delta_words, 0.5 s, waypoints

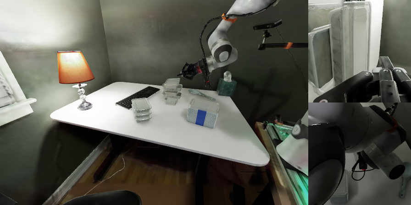R 173 199 823, -88 42 24, -40 -91 11, 0. Camera 414, 0 45 89, 100 0 0

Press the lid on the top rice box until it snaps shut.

R left 39 down 20 away 11 tipnear 5 tipright 16
